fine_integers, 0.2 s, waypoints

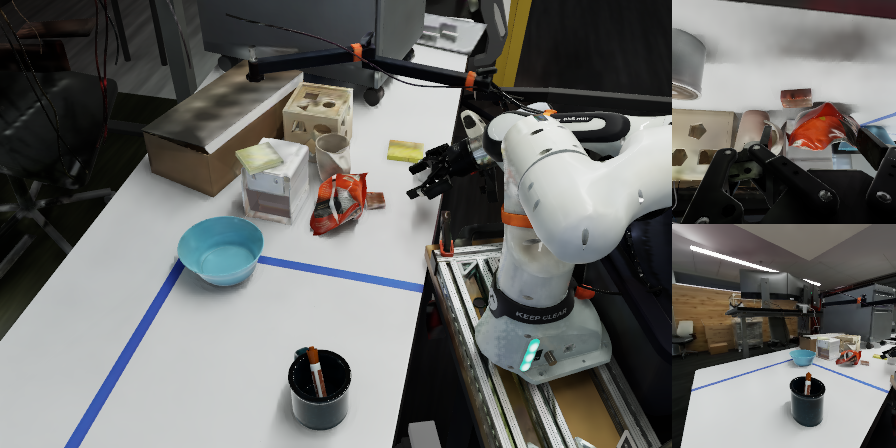R 468 84 75, 21 79 -58, -97 26 1, 88. Camera -671 390 987, 74 -9 -66, -12 -99 0
46836,8381,7476,-13897,18228,7213,8847

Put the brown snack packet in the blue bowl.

47729,9076,6476,-14150,18085,7236,8848
